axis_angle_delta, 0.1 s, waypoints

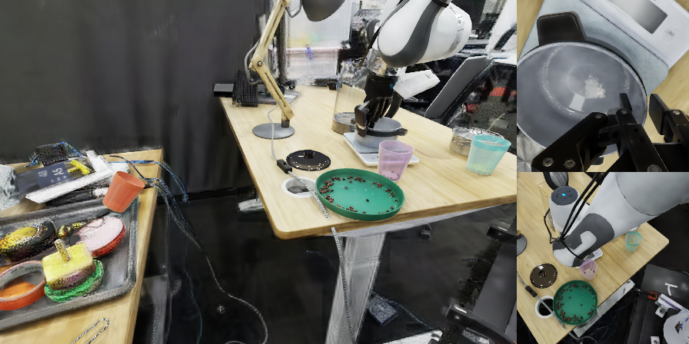R 547 -187 73, 17 -9 -98, 9 99 -8, 26. Camera 206 525 350, 65 -59 -49, -67 -74 -1

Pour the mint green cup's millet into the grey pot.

position: -0.4 0.3 1.3; rotation: -0.62 0.69 -0.38 0.4; gripper: 3.0
